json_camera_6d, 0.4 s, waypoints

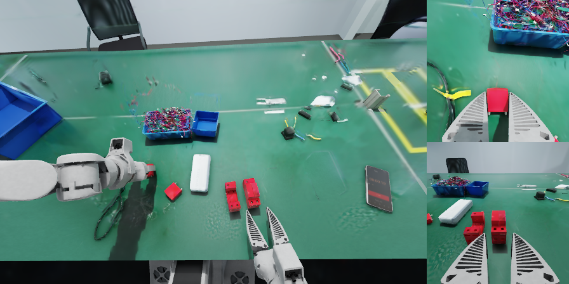R 139 224 526, -8 -46 88, 99 -13 2, 53. L -261 106 665, 0 13 99, 99 -12 2, 45. Camera 630, -5 -53 -85
{"right": {"position": [0.139, 0.224, 0.526], "rotation": [-0.104, -0.878, -0.467, 0.991, -0.130, 0.024], "gripper": 0.053}, "left": {"position": [-0.261, 0.106, 0.665], "rotation": [-0.125, -0.984, 0.127, 0.992, -0.123, 0.019], "gripper": 0.045}}

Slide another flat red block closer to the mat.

{"right": {"position": [0.139, 0.224, 0.526], "rotation": [-0.103, -0.878, -0.467, 0.991, -0.129, 0.023], "gripper": 0.055}, "left": {"position": [-0.261, 0.105, 0.650], "rotation": [0.038, -0.986, 0.159, 0.997, 0.027, -0.071], "gripper": 0.035}}
